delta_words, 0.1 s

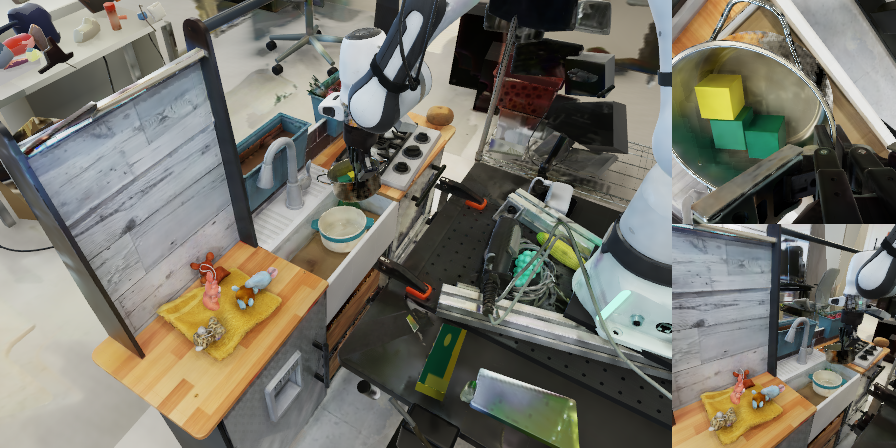R 55 702 839, 2 100 -3, 30 -3 -95, 7. Camera 926, 0 71 71, 100 0 0

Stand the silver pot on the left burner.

R right 15 up 7 away 37 tipaway 1 ccw 1 tipleft 1 close 7
